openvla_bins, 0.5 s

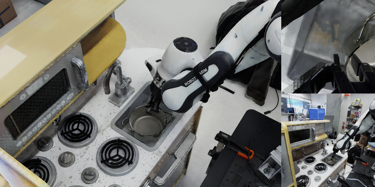R 36 52 1247, -26 55 79, -19 77 -60, 24. Camera 997, 0 -61 -79

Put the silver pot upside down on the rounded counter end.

128 128 128 128 128 128 0
